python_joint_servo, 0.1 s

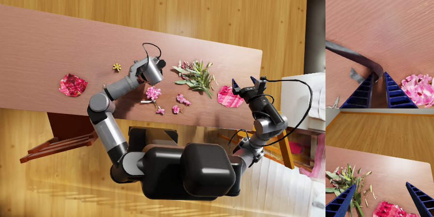R joints -18 -48 -29 -131 -60 91 -81, 438 -329 232, 78 19 -60, 24 -97 0, 103. L joints -66 48 -54 -89 72 93 62, 394 167 20, 0 0 -100, -42 -91 0, 25. Camera 276 234 1141, -4 -17 -98, 11 -98 16
right.servo_j([-0.308, -0.831, -0.498, -2.283, -1.039, 1.597, -1.420])
right.gripper.move(0.103)
left.servo_j([-1.149, 0.834, -0.940, -1.558, 1.257, 1.622, 1.080])
left.gripper.move(0.025)

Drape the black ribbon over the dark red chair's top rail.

left.servo_j([-1.145, 0.832, -0.941, -1.558, 1.255, 1.620, 1.084])
left.gripper.move(0.024)
